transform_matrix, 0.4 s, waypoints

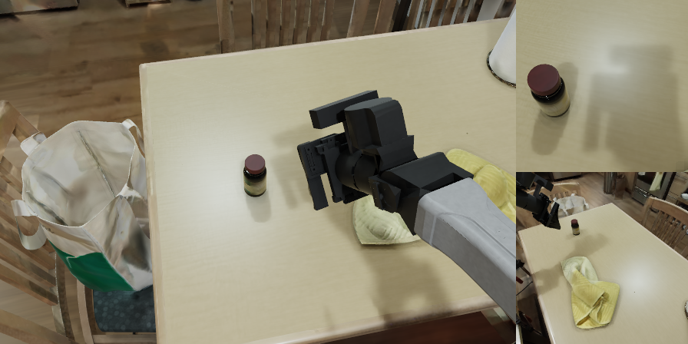R 412 97 185, 69 16 -70, 24 -97 2, 74. Camera 44 284 797, 56 -9 -83, -16 -99 0
matrix: 0.679 0.237 0.695 0.412 0.178 -0.971 0.157 0.097 0.712 0.017 -0.702 0.185; gripper: 0.074

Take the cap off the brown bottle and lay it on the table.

matrix: 0.681 0.342 0.648 0.474 0.249 -0.940 0.234 0.174 0.689 0.002 -0.725 0.129
